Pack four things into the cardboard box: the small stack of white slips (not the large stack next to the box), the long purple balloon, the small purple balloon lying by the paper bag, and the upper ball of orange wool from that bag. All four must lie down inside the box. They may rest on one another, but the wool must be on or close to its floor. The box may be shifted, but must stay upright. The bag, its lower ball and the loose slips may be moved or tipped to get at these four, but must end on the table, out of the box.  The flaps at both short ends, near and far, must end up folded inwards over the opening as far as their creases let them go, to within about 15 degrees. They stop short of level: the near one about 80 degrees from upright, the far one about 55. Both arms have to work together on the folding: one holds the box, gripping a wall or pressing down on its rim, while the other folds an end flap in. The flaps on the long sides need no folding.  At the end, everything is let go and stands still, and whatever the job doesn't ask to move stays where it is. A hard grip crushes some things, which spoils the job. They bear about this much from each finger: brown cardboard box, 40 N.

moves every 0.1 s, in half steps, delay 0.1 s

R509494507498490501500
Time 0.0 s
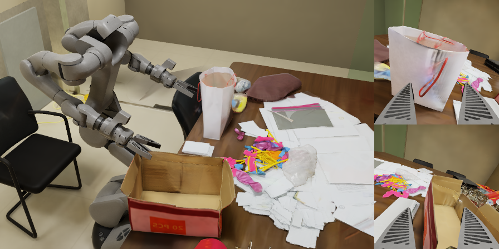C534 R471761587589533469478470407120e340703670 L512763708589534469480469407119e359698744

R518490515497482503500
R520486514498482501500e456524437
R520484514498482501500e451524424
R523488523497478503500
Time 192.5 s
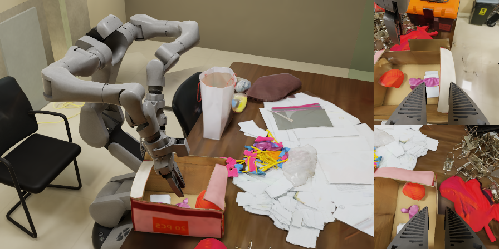C534 R499755523537593496489500401040e395671546 L468752568494584447401499510056e503661683

hold
hold
hold
hold
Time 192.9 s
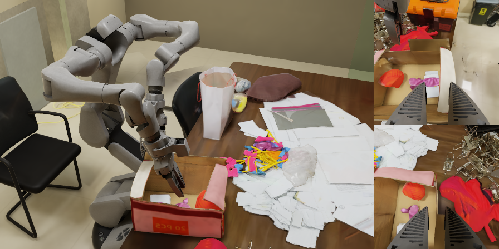C534 R499755523537593496489500401040e395671546 L468752568494584447401499510056e503661683

hold
hold
hold
hold
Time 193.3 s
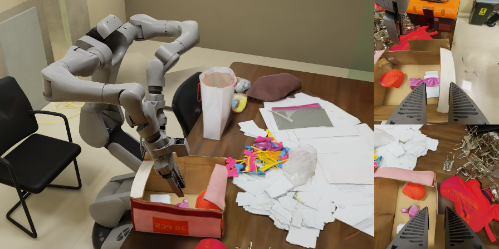C534 R499755523537593496489500401040e395671546 L468752568494584447401499510056e503661683

done
